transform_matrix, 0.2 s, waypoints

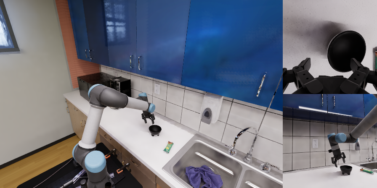R 615 112 98, 2 -31 -95, 6 -95 31, 84. Camera -235 -624 872, 65 65 -38, 71 -71 0
matrix: 0.998 0.064 0.021 0.615 0.068 -0.948 -0.311 0.112 0.000 0.311 -0.950 0.098; gripper: 0.084

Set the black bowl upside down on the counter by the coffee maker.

matrix: 0.997 0.071 0.017 0.619 0.073 -0.948 -0.310 0.112 -0.005 0.311 -0.950 0.080
